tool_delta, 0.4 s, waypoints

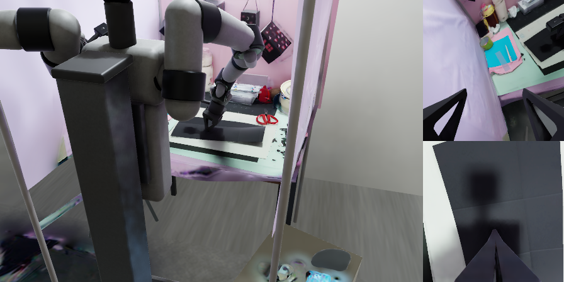R -14 702 1263, -32 94 13, 36 -1 93, 0. L -367 405 1169, 21 63 75, 74 40 -54, 89. Camera 720, 0 52 86, 100 0 0

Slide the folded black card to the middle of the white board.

R498500506500500500500
